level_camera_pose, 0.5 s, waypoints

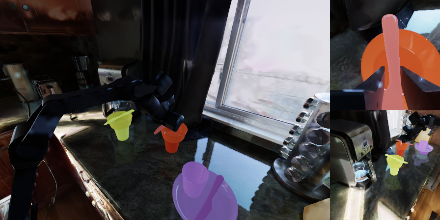R 18 313 479, 44 77 46, 72 0 -69, 14. Camera 478, 1 47 88, 100 -2 0
R505578370544577546572500431014

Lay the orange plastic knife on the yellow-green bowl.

R466578392539580546575501433008
